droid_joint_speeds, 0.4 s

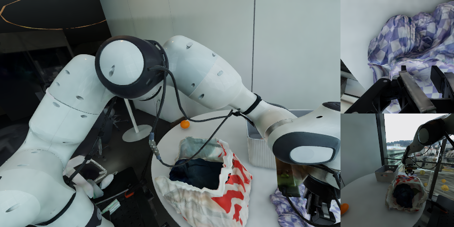R joints -6 48 -25 -91 24 133 18, 611 -316 43, -3 -1 -100, 86 51 -3, 40. Camera 205 -387 557, 36 84 -40, 86 -46 -20

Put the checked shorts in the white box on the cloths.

[-0.03, 0.07, 0.03, 0.04, 0.02, 0.03, -0.01, 0.59]
